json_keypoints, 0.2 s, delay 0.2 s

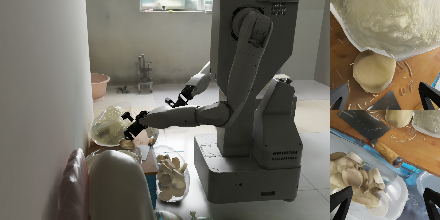R 363 -194 122, 65 35 -67, 49 -87 1, 89. L 583 -63 100, 38 -63 -68, -63 -71 31, 89. Camera 552 1806 921, -8 -94 -34, -100 9 0
{"right": {"points": [284.9, -236.0, 202.6, 336.4, -146.1, 121.1, 389.2, -241.3, 122.2]}, "left": {"points": [537.2, 12.1, 181.0, 548.3, -102.3, 116.3, 617.3, -24.5, 82.9]}}

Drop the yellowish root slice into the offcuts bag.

{"right": {"points": [284.7, -236.0, 202.3, 336.0, -145.6, 121.0, 389.3, -241.6, 122.0]}, "left": {"points": [539.1, 12.5, 180.4, 550.8, -102.2, 116.1, 619.9, -23.4, 82.4]}}
